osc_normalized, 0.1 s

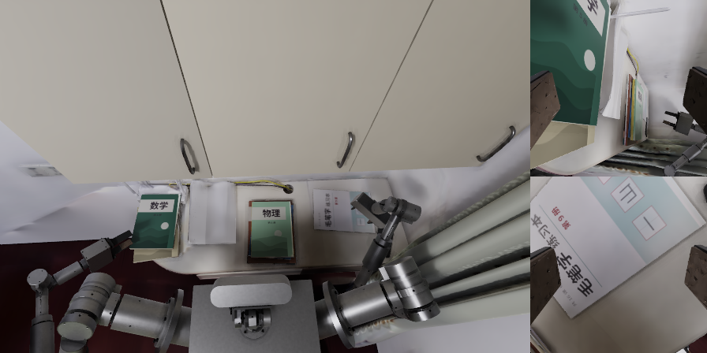R 369 -461 156, 29 -4 -96, -68 -71 -18, 78. L 308 505 152, 63 -71 -30, 9 -32 94, 77. Camera -97 -20 1296, 51 -3 -86, -5 -100 1

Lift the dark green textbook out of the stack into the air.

[0.000, 0.000, 0.000, 0.000, 0.000, 0.000, -0.98, -0.090, 0.127, -0.043, 0.004, 0.080, 0.031, -0.99]
